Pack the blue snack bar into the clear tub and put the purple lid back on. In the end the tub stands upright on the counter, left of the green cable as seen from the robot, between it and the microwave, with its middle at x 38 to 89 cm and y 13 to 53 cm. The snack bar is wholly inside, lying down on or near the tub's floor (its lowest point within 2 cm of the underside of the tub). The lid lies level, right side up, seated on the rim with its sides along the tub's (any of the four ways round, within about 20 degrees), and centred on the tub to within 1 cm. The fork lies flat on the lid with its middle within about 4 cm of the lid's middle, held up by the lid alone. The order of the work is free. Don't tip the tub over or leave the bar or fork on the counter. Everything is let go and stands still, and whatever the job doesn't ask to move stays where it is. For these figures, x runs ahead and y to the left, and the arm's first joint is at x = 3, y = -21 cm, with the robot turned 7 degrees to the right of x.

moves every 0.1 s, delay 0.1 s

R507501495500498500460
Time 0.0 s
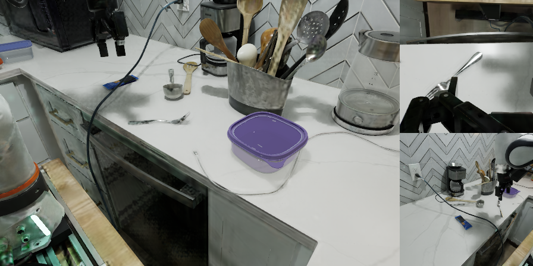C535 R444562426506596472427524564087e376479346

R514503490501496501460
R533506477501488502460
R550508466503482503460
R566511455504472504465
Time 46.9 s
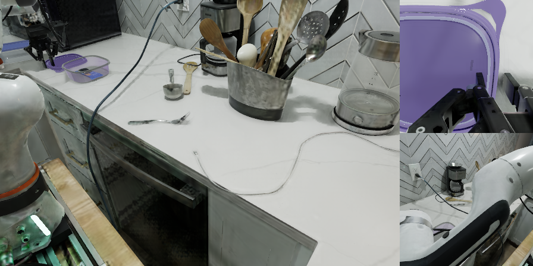C535 R335605532500600500436500423030e382511424

hold
R501499500500501500470
R501498499500501500470
R501498499500501500473
R501499499500500500483
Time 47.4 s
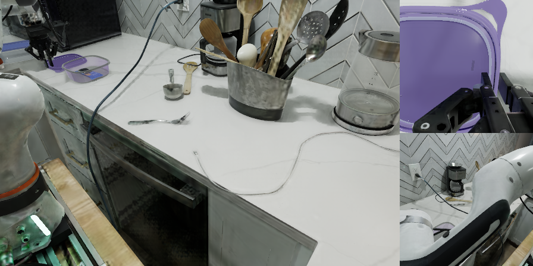C535 R335605531500600500436500423011e382511424

R501499500500500500488
R501499500500500500489
R501490500500500500489
R500481500
R501459499
R502439498
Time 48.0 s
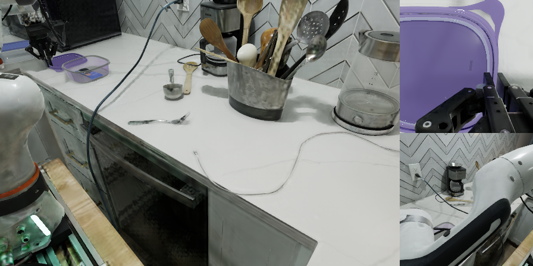C535 R335603531500600500436500423011e382509423

R514434486
R525436475
R543457456
R558476438498498501490
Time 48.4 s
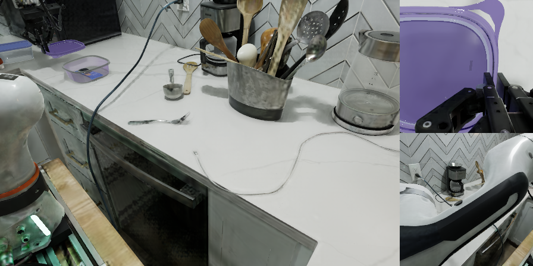C535 R341586528501600501435502424011e386501415

R568489426498497501490
R571495421500497501490
R566495423
R559494428502498502490
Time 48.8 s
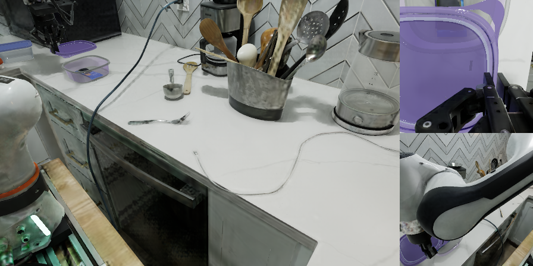C535 R363585509501600498437499423011e393487399

R543492443503498502490
R530492459503499502490
R514491478504499502490
R503491492504499502490
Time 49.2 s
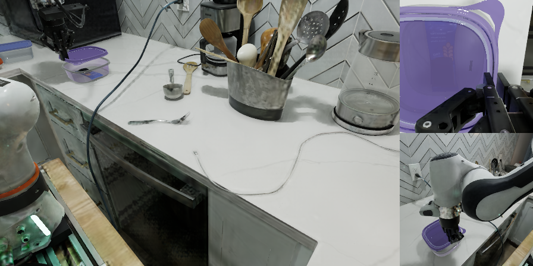C535 R376585493502600497437499422011e395480384

R497491502503499503490
R495492507503499503490
R494492510503499503490
R494491510503499503490
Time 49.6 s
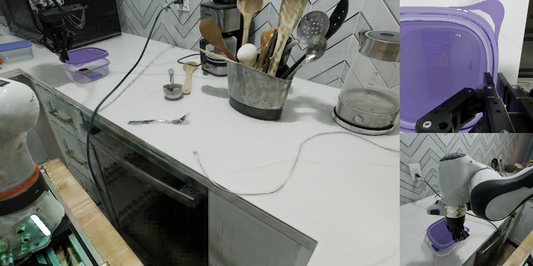C535 R376585491502600498437500422011e394478381

R496492509502499503490
R497493507
R498495505
R497497504
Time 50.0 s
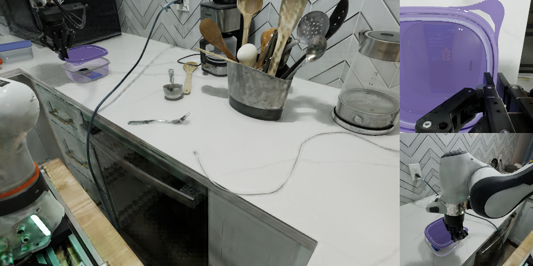C535 R376583493500600500437500422011e394478380

R497499502
R498500501
hold
hold
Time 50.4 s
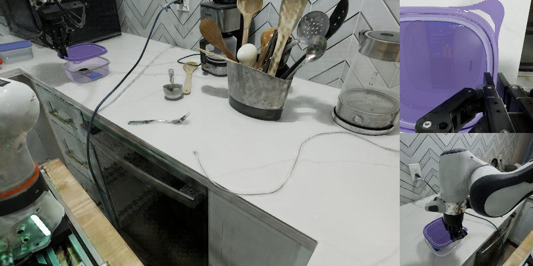C535 R375582493499600501438500422011e394478380

hold
hold
hold
hold
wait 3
